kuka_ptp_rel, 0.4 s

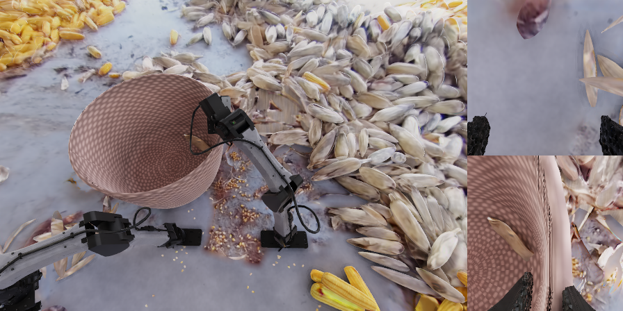R joints 43 109 134 -74 21 30, 373 39 348, 69 15 -71, 13 -99 -9, 20. L joints 120 106 117 -84 0 0, -201 571 242, -15 25 -96, 87 50 -1, 78. Camera -130 -38 954, 50 3 -86, 2 -100 -2

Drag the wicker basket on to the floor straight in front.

R: PTP_REL {A1 -0.24, A2 -0.03, A3 -0.07, A4 0.18, A5 -0.35, A6 -0.08}
R: GRIP(0.0)
L: GRIP(77.7)
